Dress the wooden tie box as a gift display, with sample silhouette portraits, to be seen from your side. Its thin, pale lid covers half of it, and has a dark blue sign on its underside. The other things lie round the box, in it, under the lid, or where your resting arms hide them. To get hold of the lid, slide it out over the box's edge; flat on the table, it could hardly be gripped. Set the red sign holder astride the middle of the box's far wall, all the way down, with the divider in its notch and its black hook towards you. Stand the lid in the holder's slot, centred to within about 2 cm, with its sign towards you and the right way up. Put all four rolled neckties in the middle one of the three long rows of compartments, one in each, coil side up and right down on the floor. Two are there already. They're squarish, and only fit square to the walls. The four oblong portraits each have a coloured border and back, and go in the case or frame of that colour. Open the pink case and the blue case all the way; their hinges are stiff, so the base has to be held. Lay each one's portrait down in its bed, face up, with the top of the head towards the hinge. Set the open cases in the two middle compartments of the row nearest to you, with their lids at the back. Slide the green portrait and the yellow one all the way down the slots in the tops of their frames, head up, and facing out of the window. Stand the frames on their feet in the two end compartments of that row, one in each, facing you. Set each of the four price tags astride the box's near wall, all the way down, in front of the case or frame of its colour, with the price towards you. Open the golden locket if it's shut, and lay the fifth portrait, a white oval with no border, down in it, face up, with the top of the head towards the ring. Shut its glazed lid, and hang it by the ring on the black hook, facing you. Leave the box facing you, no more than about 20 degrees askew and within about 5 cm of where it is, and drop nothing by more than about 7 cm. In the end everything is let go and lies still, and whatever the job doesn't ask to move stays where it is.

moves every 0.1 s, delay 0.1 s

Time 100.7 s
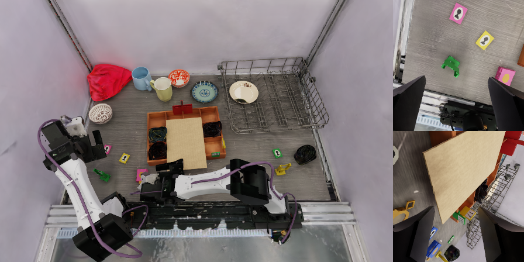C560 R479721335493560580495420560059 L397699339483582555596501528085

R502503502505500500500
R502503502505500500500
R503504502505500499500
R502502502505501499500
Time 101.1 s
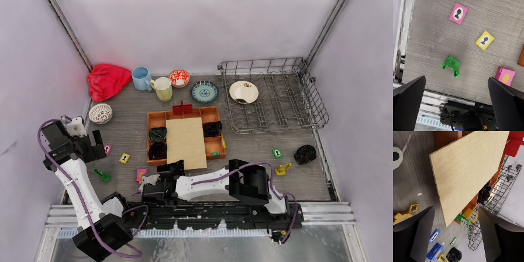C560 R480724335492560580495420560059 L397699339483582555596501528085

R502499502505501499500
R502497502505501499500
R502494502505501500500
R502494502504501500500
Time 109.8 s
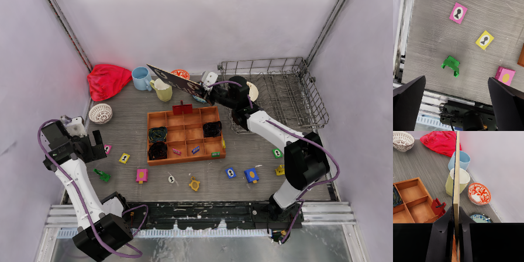C560 R496675400415509552546467582003 L397699339483582555596501528085

R499490511491468509498
R499494510490468508498
R500499509488468506498
R501502510487468505498
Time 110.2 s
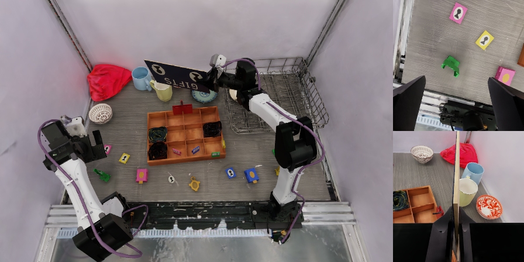C560 R497673410405504530529479594003 L397699339483582555596501528085

R503503510486469504498
R504508508486471504498
R505515505486473503498
R504524496489479502498
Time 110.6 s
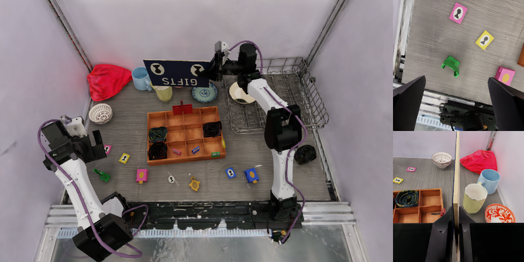C560 R498675419400501506506492599003 L397699339483582555596501528085

R502528491494485501498
R501517488499491501498
R501514489502494501498
R501518492503495501498
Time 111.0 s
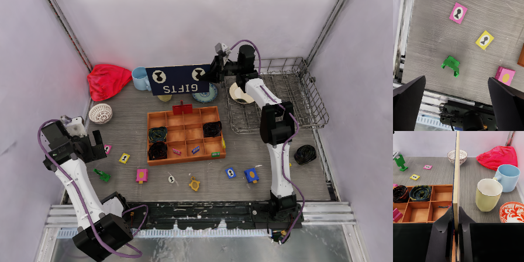C560 R499682420400500495495501600003 L397699339483582555596501528085

R501523493502496500498
R501520494501497500498
R501521495
R500519495
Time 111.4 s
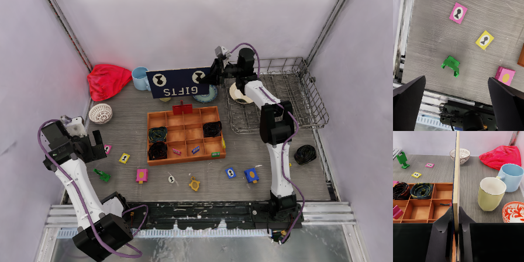C560 R499685419400499492492501600003 L397699339483582555596501528085

R500520496
R500521496
R501521496
R501521495
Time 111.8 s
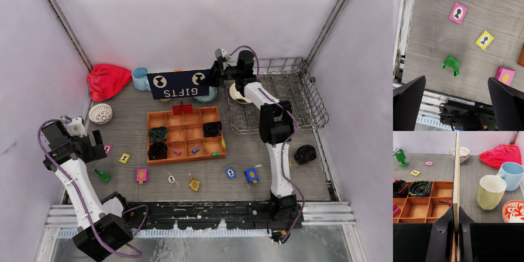C560 R499687419400499492492500600003 L397699339483582555596501528085

R501518495
R500514494
R500512495
R500511494
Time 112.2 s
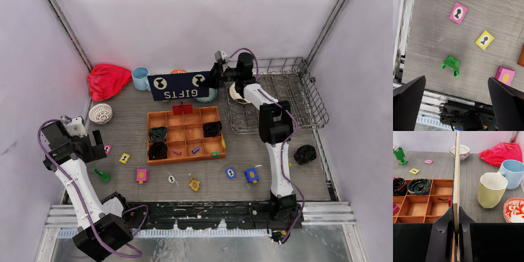C560 R499690419400499492492500600003 L397699339483582555596501528085

R501511495
R501511494
R501509495
R500505497
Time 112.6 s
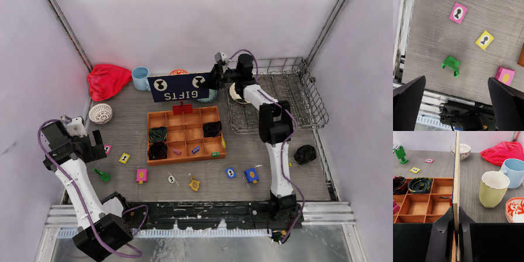C560 R499692418400499492492500600003 L397699339483582555596501528085

hold
hold
hold
hold
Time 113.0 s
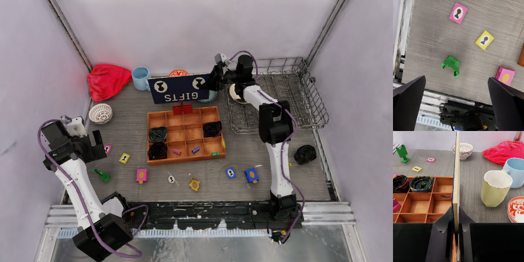C560 R499692418400499490490500600003 L397699339483582555596501528085

hold
L497499515506498501500
L495497529511495501500
L493495544517493501500
L492491553521491502500
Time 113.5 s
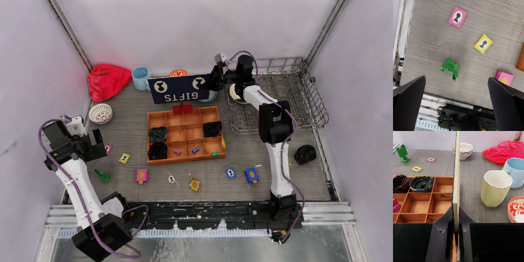C560 R499693418400499490490500600003 L397700342483580558596499529085

L490490547520491502500
R500486501 L491485548522489501492
R500473501 L493481550524489500492
R500472501 L494483542521491500494
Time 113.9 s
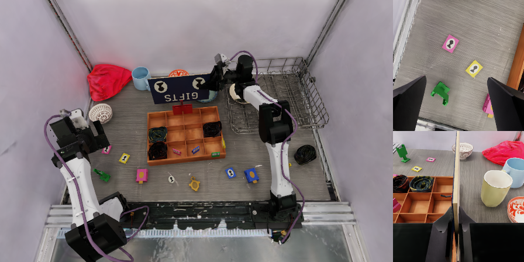C560 R499693418400499490490500600003 L397699354480569569594493534080

R500457502 L497481542522491498488
R500447501501501501498 L498479542523491497489
R500448500 L500480538521492497492
R497450496497504503498 L506478541523493495489
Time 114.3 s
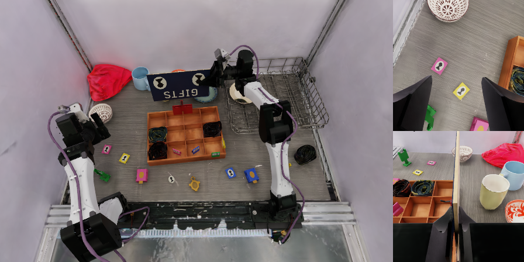C560 R499686419400499490490501600003 L398696364478557579591484537066

R494453492492506505498 L509476542525492494490
R493457489489509508498 L520478543527493491483
R492460487488511511498 L526480541527493490490
R492460486492510511498 L522481533524493491493
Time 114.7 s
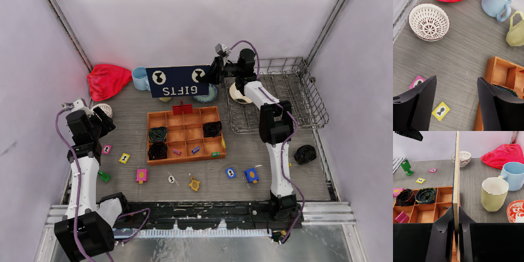C560 R499684419400497496495512599003 L405694374480544587589471535050

R490458486493510512498 L523486525520492492495
R491457487494511512498 L525493519516492492495
R491457487494512513498 L530500515514492492500
R491458488493513513498 L529510507509492495500
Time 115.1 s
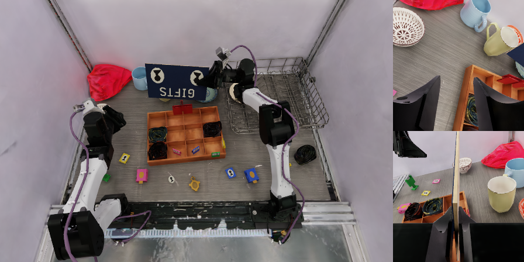C560 R497684416401491505502526596003 L416695380482534593586459531043

R491459489493513514498 L524515500505492498500
R492461489493513514498 L521517495503491500500
R495461492497510512498 L510509498503491501500
R495461493497510512498 L509512494502492503500
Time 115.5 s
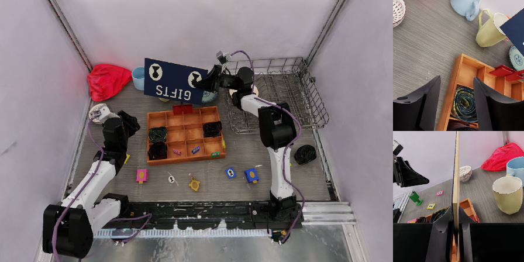C560 R494684413402485517510539592003 L428702379483534593585457531042

R495460493496511512498 L509515490501492504500
R495462490494512513498 L515521484499493506500
R495462490497509511498 L511515487500494505500
R495461491497510512498 L513507488504492502500
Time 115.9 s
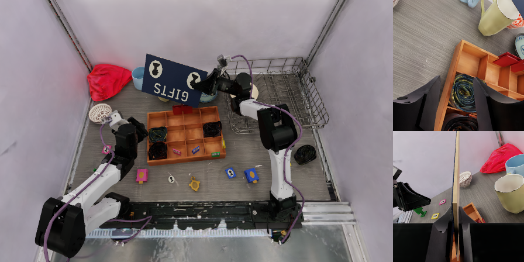C560 R492684412405482526515549586003 L435709375482536591586461532042

R496462491495511513498 L516503486508490498500
R496464490494512513498 L522502484510490497500
R494463488491514515498 L524492488513490490500
R493461488490516517498 L519481494517487484500
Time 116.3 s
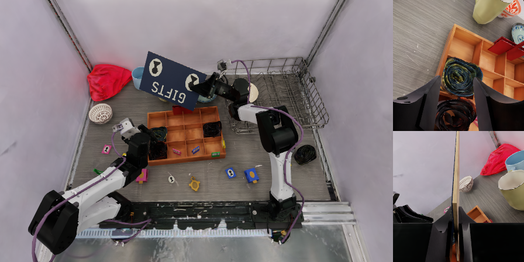C560 R490685410409481537519560578003 L444712369482534592587461531042

R494462487488517519498 L516471500519487478500
R495461488487518520498 L516468502519488476500
R496461489487519520498 L513467504517489474500
R498461490486520520498 L513466504517490474500
